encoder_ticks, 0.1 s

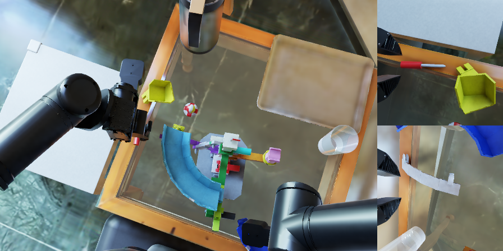R joints -64 -20 142 -97 -67 66 -41, 249 -273 98, 39 -31 -87, 90 34 28, 31. L joints -12 27 -32 -75 94 55 60, 293 197 79, -5 -1 -100, 17 -99 0, 30. Camera 172 16 1086, 18 6 -98, 31 -95 0
1319,1820,3662,944,1282,2795,1576,31,1907,2352,1679,1189,3113,2672,2727,30

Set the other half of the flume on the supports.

1369,1841,3698,941,1186,2799,1454,31,1907,2352,1679,1189,3113,2672,2727,31
